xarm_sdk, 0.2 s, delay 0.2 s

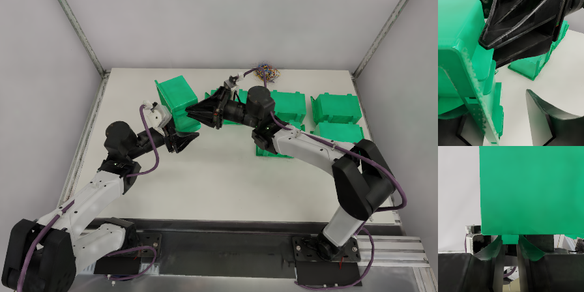R 309 104 296, 30 95 2, -3 3 -100, 16. L 291 109 239, 53 -85 1, -85 -53 -1, 46. Camera -115 16 851, 49 2 -87, 2 -100 -1
right.set_servo_cartesian([309.4, 104.4, 295.9, -89.0, 2.0, -17.6])
right.set_gripper_position(152)
left.set_servo_cartesian([290.5, 109.5, 238.6, -34.5, -89.1, 156.2])
left.set_gripper_position(440)

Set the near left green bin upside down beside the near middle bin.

right.set_servo_cartesian([323.2, 73.8, 287.4, -91.8, -0.6, -17.7])
right.set_gripper_position(0)
left.set_servo_cartesian([249.4, 184.8, 232.7, 116.4, -89.4, 8.1])
left.set_gripper_position(441)
